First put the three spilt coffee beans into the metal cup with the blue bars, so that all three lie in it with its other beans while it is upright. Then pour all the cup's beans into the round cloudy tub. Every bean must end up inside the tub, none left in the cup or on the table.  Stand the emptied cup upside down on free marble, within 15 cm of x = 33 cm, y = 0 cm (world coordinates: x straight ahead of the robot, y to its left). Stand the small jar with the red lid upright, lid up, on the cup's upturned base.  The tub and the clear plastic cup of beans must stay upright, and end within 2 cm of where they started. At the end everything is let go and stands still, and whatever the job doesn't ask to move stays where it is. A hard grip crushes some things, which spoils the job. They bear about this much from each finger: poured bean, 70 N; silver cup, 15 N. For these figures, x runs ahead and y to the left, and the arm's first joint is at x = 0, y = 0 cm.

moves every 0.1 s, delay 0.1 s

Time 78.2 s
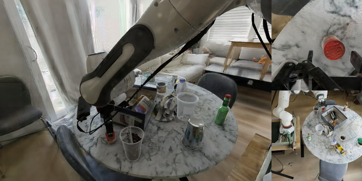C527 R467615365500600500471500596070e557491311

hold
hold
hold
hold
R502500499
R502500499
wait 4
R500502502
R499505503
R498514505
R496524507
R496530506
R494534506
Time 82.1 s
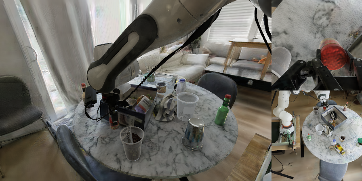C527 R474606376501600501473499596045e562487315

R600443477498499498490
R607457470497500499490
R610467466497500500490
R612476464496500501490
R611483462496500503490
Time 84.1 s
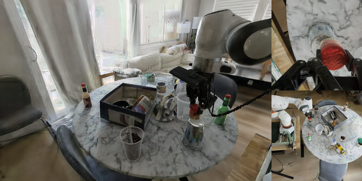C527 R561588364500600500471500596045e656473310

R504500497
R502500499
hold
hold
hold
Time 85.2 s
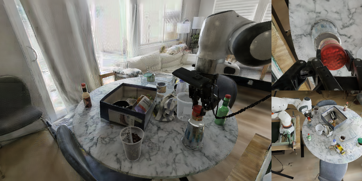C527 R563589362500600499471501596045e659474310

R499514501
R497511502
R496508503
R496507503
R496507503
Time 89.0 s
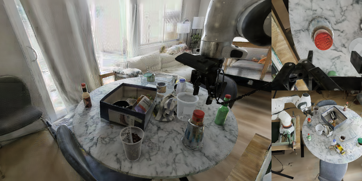C527 R564575364499600502472497596070e667480308

R497496493497500499500
R497496493497500499500
R496496494497500499500
R497496496
R498497498
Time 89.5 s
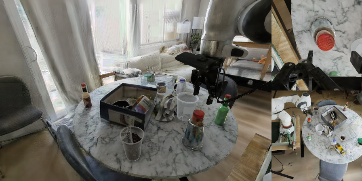C527 R563574363499600501472499596070e668480308

hold
hold
R500502502
R500501501
R500501501
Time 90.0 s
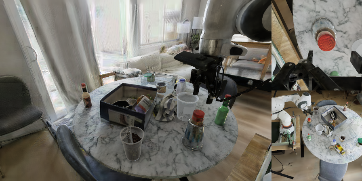C527 R563573362500600500472500596070e666479308

hold
hold
hold
hold
hold
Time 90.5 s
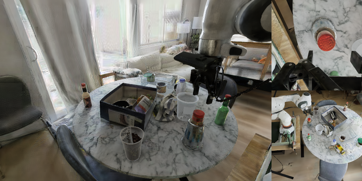C527 R563574362501600500472501596070e666479308

hold
hold
hold
hold
hold
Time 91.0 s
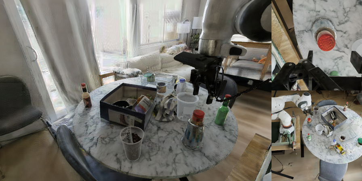C527 R563574362501600500472501596070e666479308

hold
hold
hold
hold
hold
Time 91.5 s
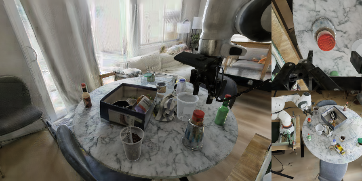C527 R563574362501600500472501596070e666479308

done
